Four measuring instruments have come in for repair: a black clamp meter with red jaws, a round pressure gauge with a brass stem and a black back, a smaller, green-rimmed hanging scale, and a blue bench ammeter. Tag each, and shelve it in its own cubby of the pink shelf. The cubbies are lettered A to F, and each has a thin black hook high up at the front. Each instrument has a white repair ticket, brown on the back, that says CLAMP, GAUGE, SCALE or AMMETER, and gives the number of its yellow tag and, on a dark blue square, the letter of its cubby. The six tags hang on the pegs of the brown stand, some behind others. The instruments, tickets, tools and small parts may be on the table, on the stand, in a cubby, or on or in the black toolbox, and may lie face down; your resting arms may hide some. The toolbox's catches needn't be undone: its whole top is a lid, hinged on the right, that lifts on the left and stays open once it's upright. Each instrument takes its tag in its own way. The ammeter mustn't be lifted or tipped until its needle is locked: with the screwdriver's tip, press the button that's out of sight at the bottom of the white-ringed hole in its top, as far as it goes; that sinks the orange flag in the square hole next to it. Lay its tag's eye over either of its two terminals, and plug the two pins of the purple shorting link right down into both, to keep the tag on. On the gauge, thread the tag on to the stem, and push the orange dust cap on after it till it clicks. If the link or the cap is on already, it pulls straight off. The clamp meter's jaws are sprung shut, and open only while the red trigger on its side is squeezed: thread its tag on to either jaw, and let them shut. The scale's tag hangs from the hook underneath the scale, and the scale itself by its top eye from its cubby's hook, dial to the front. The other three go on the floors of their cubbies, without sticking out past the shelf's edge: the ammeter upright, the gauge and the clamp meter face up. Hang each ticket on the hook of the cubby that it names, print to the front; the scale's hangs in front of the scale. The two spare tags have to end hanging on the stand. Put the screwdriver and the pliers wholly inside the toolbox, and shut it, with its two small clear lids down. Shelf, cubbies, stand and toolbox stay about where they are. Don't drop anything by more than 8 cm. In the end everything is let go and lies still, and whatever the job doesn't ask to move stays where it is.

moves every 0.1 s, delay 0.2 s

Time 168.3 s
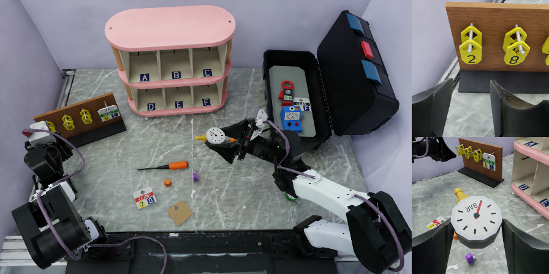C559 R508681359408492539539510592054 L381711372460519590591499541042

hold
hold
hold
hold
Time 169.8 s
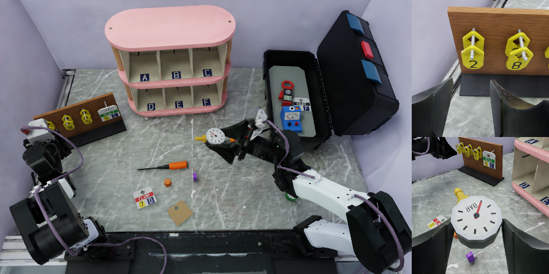C559 R508682359408493539539511592054 L379711374459520589591500542042

L494495511503499502500
L494495513503500502500
L495494511503500502500
L496494509503500502500
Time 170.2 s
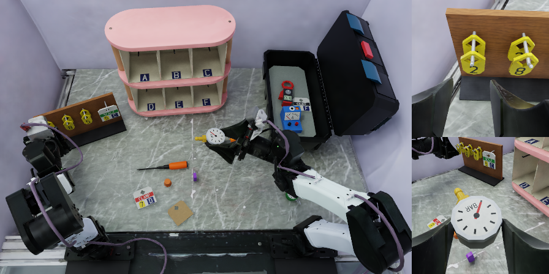C559 R508682359408493539539511592054 L377712377459521589591500542042

L496494509503500502500
L495496511
L496497511502500501500
L497496508
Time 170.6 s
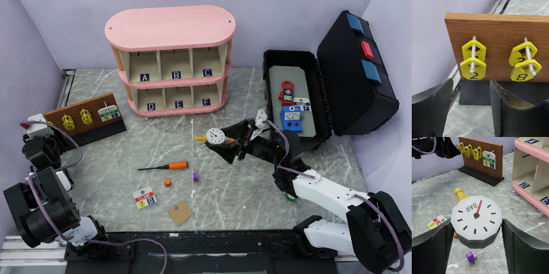C559 R508682359408493539539511592054 L376712379459521589591500542042

L498494506
L499494504
L499494504
L499494504
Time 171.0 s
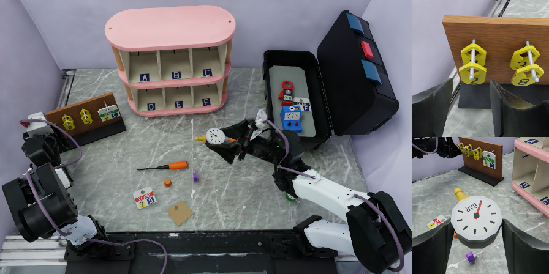C559 R508682359408493539539511592054 L376712380459521589591500542042

L499494504
L499495503
L499497502
L499498501
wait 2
